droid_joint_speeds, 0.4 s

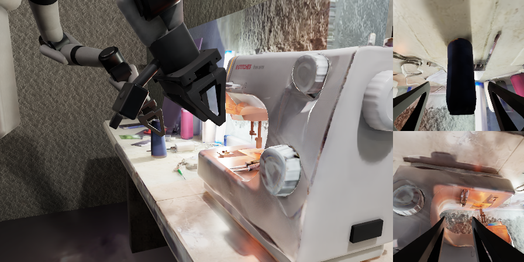R joints -86 74 -112 -94 -88 -11 2, 380 -359 191, 53 11 -84, -20 98 1, 39. L joints -14 56 -50 -133 -96 -27 -64, 384 93 85, 51 -1 -86, 2 100 1, 89. Camera 225 -769 256, 30 93 -20, 95 -31 0

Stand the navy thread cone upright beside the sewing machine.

[0.00, 0.00, 0.00, 0.00, 0.00, 0.00, 0.00, 0.56, 0.02, 0.03, 0.00, -0.03, -0.02, 0.02, 0.01, 0.46]
